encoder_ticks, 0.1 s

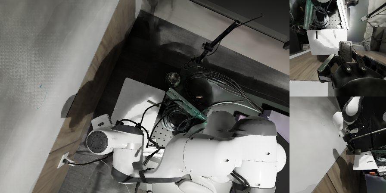R joints 19 -15 -1 -151 1 129 17, 361 125 227, -11 0 -99, 0 100 0, 50. Camera 305 -14 1545, 1 -4 -100, -93 -37 0
2261,1878,2041,334,2061,3510,2244,50

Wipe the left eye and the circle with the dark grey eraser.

2263,1978,2034,369,2077,3522,2223,9
